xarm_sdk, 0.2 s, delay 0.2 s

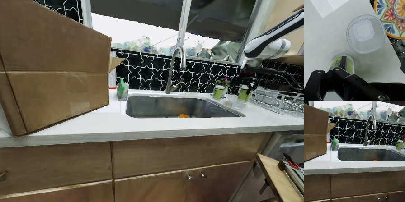R 466 302 104, -1 -1 -100, -20 98 0, 88. Camera -431 472 212, 81 49 -33, 55 -83 10
arm.set_servo_cartesian([465.7, 301.6, 103.9, -179.8, -0.6, -168.7])
arm.set_gripper_position(846)

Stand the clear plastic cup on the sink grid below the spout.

arm.set_servo_cartesian([436.9, 286.6, 88.1, -179.7, -0.1, -159.4])
